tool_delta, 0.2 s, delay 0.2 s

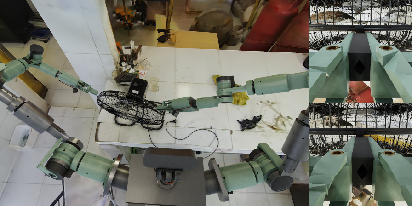R 30 825 417, -77 61 20, -62 -79 2, 0. L -333 856 530, 85 47 -25, -39 87 31, 0. Camera 1235, 0 88 48, 100 0 0

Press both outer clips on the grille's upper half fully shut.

R500500503500500501500 L499500504500500500500
